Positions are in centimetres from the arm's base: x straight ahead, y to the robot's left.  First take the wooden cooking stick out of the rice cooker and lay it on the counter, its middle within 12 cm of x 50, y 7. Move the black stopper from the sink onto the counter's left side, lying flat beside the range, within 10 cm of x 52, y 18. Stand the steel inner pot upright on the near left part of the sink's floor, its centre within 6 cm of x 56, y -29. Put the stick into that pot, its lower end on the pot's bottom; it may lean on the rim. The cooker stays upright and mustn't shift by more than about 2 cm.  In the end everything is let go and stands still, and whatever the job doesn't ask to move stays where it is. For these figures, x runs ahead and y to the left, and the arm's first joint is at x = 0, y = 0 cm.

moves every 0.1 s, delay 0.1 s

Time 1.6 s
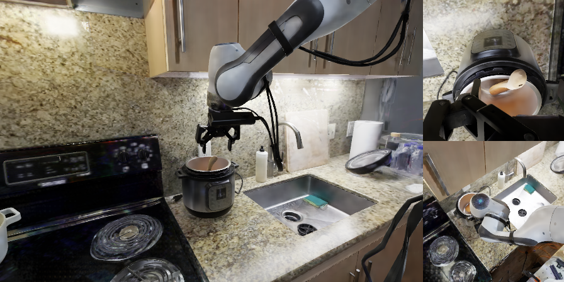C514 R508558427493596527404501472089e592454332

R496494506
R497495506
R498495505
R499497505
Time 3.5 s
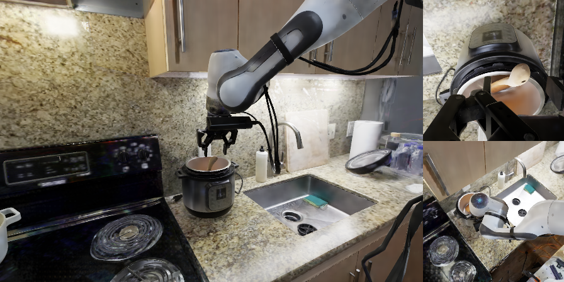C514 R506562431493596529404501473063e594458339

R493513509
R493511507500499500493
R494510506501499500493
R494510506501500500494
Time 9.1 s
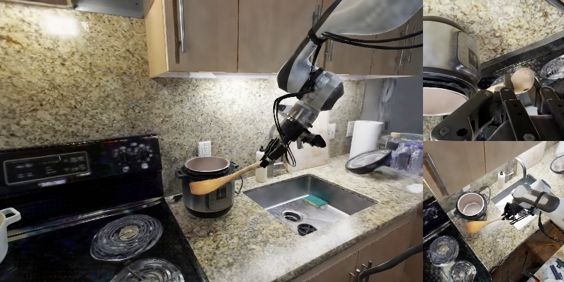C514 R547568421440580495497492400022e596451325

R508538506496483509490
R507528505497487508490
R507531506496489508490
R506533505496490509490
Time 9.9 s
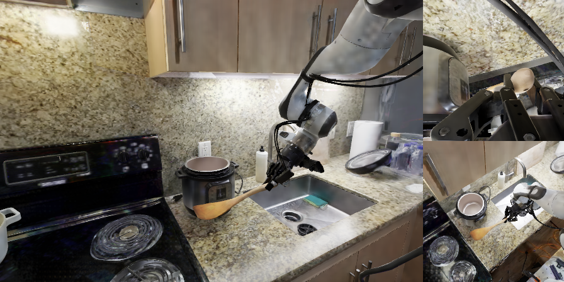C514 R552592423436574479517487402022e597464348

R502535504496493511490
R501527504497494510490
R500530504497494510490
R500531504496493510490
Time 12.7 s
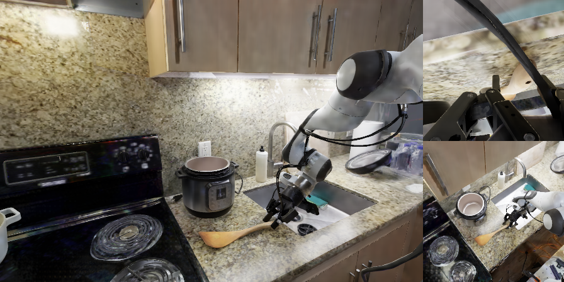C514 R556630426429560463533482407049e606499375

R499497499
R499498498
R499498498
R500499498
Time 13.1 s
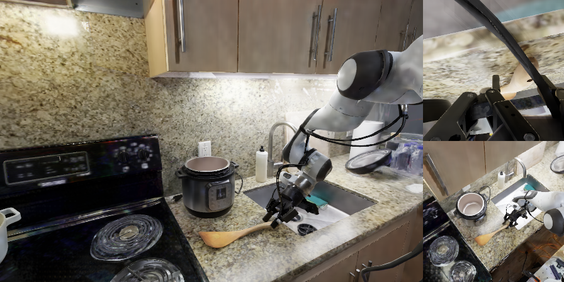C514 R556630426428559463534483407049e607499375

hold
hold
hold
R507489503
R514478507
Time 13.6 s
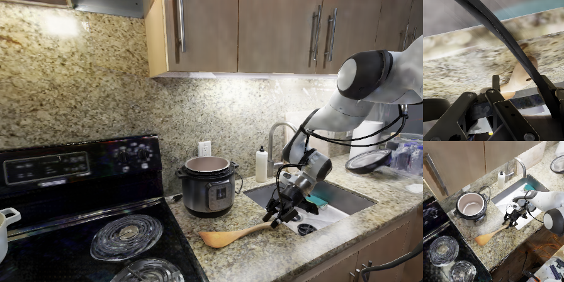C514 R556630426428559462534483408049e607498375

R527462514501502498500
R538448520501503495500
R542457522503508489500
R541471522505511483500
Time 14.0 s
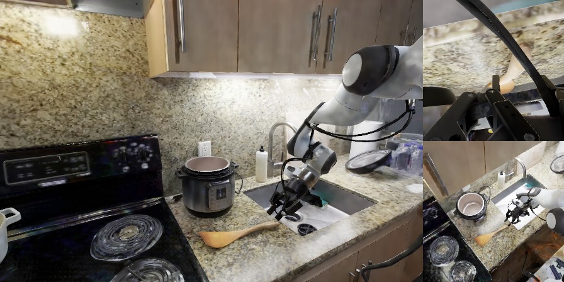C514 R563622431429560464533484407049e609495373

R536488518506513479493
R532501514507514475493
R530507512508515474491
R530507511508515473500
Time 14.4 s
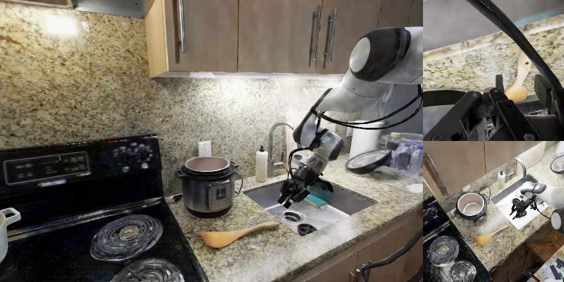C514 R574618440437574476520486403042e609487369

R532506512508514473494
R534504512508514473500
R537505514508514473495
R538507515508515473500
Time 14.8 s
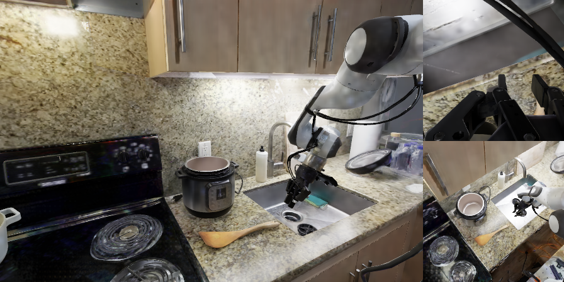C514 R583622446455589489505491401036e604483367

R542519517507517474500
R545529520505518475500
R547543522503519478500
R548555526501520481500
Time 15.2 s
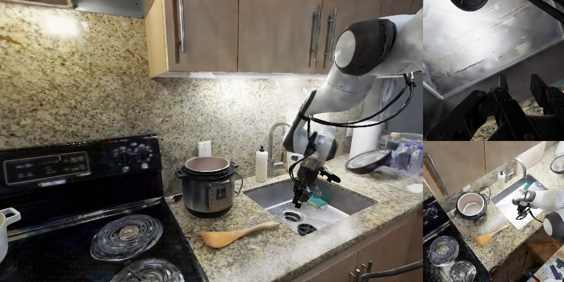C514 R594627452477597499490497401033e598485368

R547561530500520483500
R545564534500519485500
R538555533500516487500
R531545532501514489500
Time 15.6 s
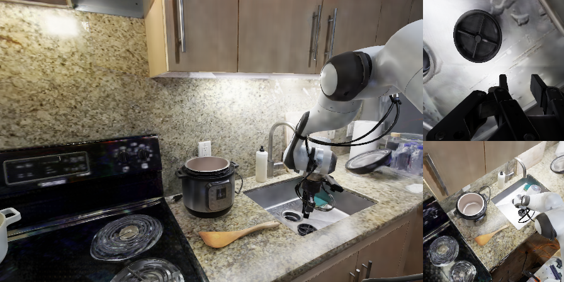C514 R607643456492600498472496404033e595497374

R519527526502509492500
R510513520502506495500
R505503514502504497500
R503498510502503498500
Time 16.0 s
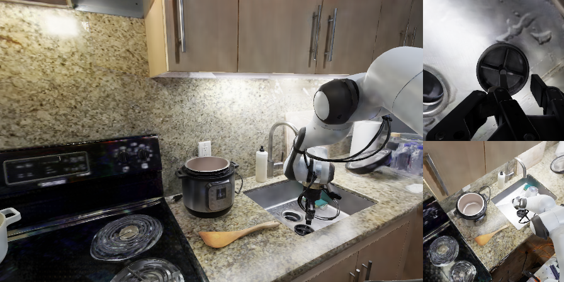C514 R613653461498600499465498406033e595509378

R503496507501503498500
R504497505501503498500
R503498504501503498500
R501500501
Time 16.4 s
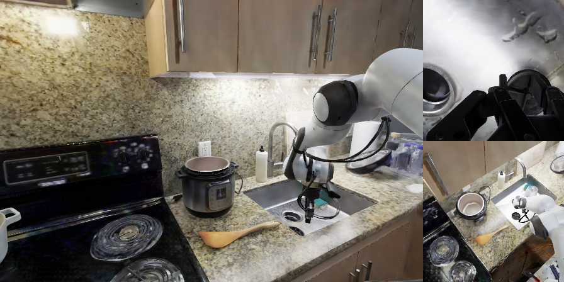C514 R613652463499600500464499407033e594509378

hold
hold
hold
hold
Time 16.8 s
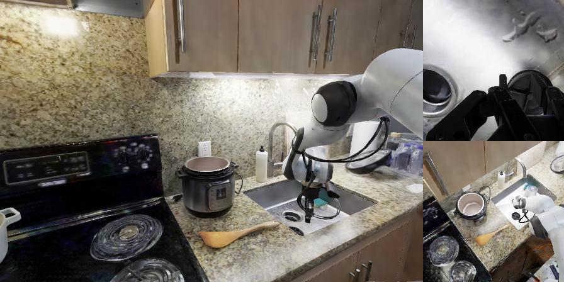C514 R613652463500600500462500407033e593510378

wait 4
R491502499
R482504497
R467507494
R456510491
R456510489
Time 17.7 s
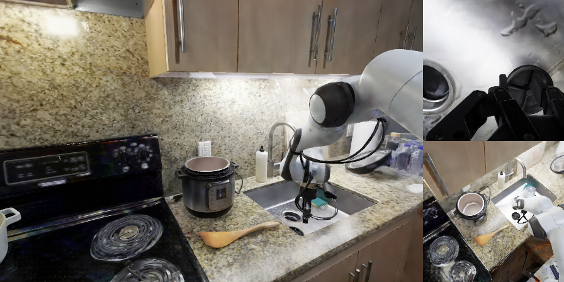C514 R607653463500600500462500407033e591510378

R461509488
R477506490
R490502492
R498500494
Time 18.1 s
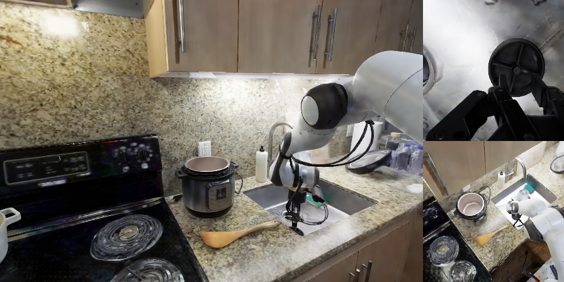C514 R597656461501600500463501407033e586511378

R501499495
R501499495
R501499495
R500498495
R498498496
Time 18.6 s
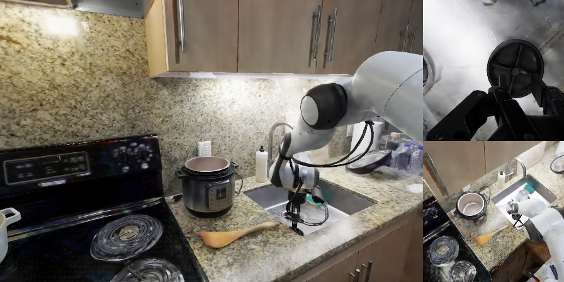C514 R598656461501600500463501407033e586511378

R497496497
R497495498
R498495499
R499496499
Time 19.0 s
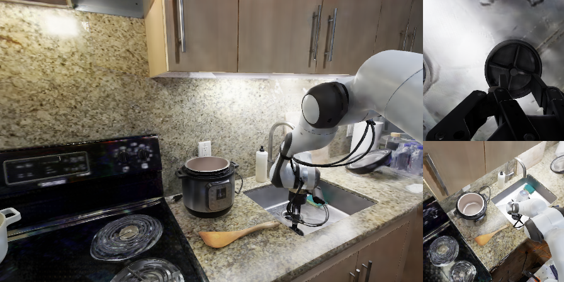C514 R597656460500600500462501407033e587510378

hold
hold
hold
hold
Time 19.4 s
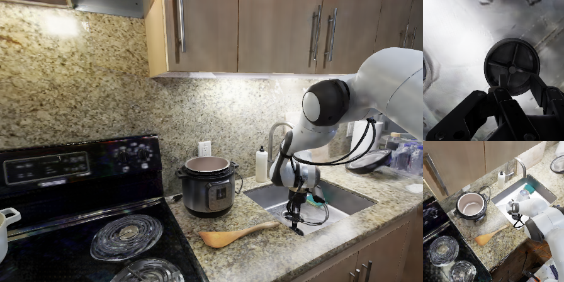C514 R597655460500600500462500407033e587509377

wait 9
R501510502
R502517503
R502522504
R502525505
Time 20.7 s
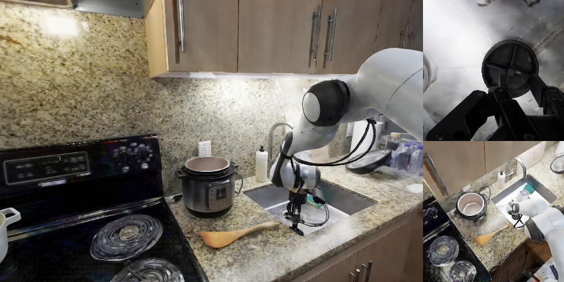C514 R597657459500600500462500407033e587510377

R501524507
R501521509
R500518510
R500514510
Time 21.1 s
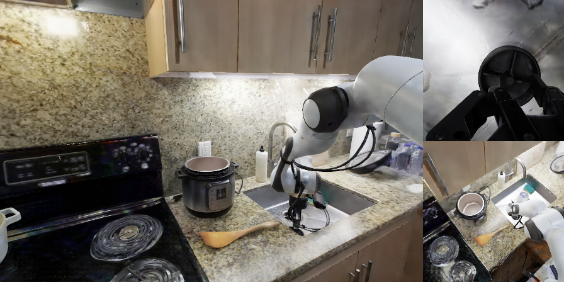C514 R598662458500600499463499407033e588514378

R500513510
R500512509
R500512508
R500512508
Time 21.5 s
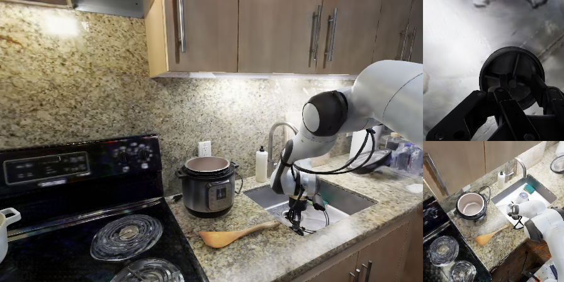C514 R598664458500600499463499407033e588516379

R500511508
R500509508
R500507508
R500506508
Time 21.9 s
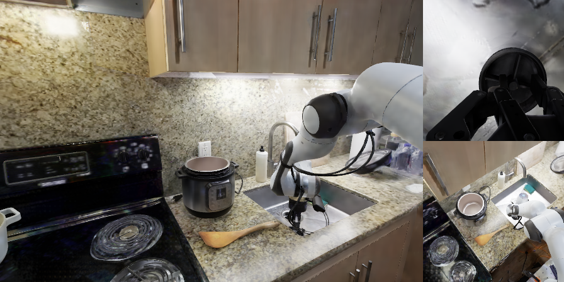C514 R598665459500600499463499407033e589517379

R500506508
R500506508
R500506506
R500505504
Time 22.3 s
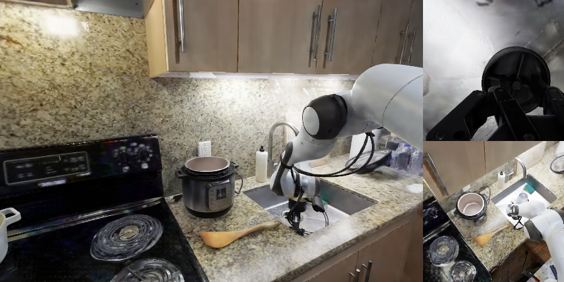C514 R598666460500600500463500407033e589518379

R500504502
R500504501
R500504500
R500504500
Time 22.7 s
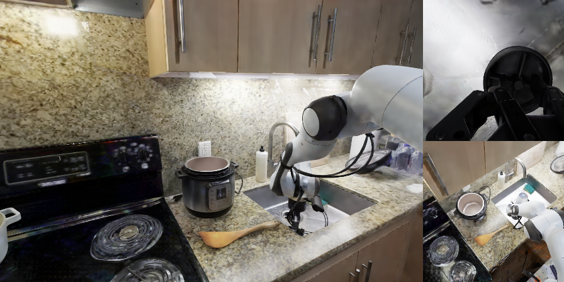C514 R598666461500600500462500407033e589519379

R500504499
R500504499
R500504499500500500467
R500504499500500500467
R500504499499500500469
R501505497499500500480
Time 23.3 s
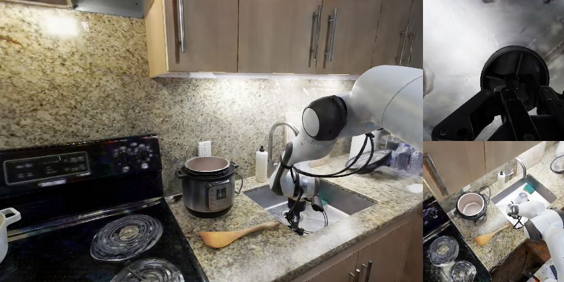C514 R598666461500600501462501407017e589519379

R500505496499500500488
R500505496499500500489
R500505496499500500489
R500505496
R500505496
R500505496
R500505496
R500505496
R500505496
R500505496
R500505496
R500505496
R500505496
R500505496
R500505496
R500491496
R500478495
R498455491499502500490
R496432487499505500490
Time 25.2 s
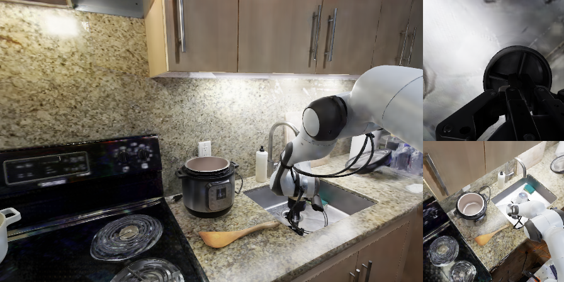C514 R598665462500600501462501407012e589517379

R494413480498507500490
R495425476498506501490
R493422468496506501490
R493421461495507500490
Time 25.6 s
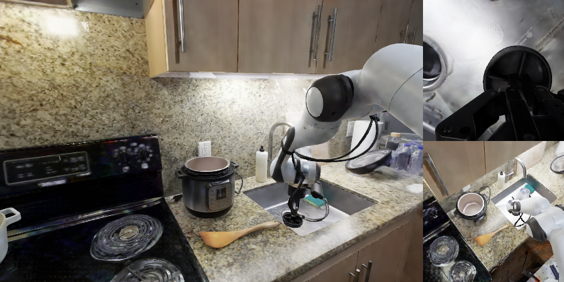C514 R597647464500600504457504410012e589504376

R495439463495506500490
R494432462495507499490
R489429456496509499490
R491443459496507499490
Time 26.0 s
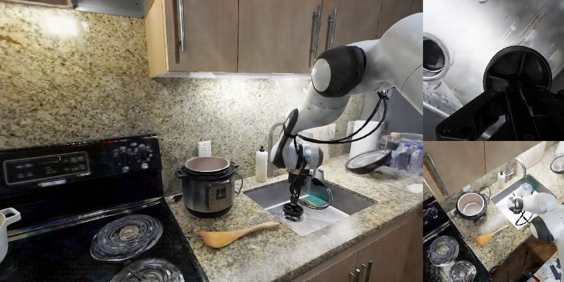C514 R595633461500600504451503413012e588492371

R484438453496508500490
R478448449496508500490
R473455445496509500490
R469462442496509500490
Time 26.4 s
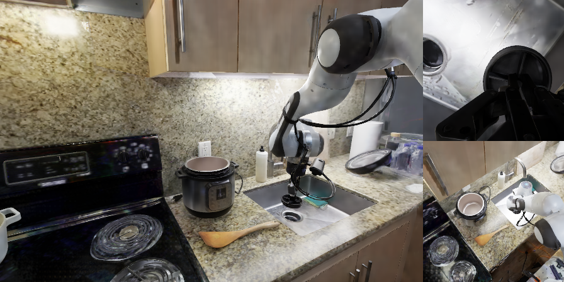C514 R590620455500600504445503417012e586480363

R477471450496507500490
R477478450496506500490
R476484451497507500490
R472488449498507500490
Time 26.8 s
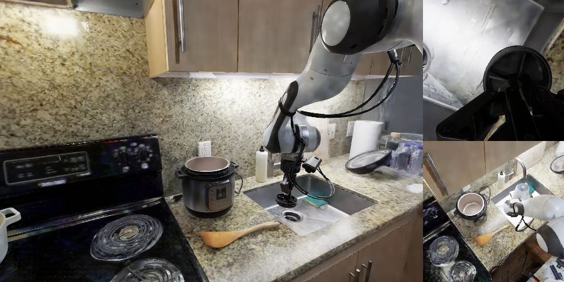C514 R580614445500600502439501421012e583473356

R477489457499506500490
R475489456499505500490
R473489456499506500490
R470490453499507500490
